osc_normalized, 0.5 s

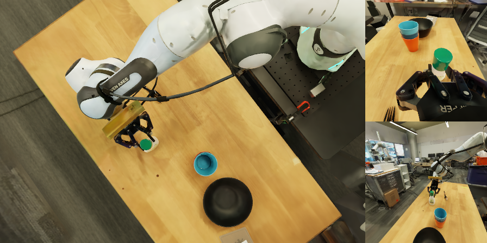R 647 -73 95, -8 83 -56, 100 9 0, 37. Camera 545 -34 1166, -3 -3 -100, -81 58 1

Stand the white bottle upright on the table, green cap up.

[0.003, -0.002, -0.004, 0.000, 0.000, 0.000, 0.85]
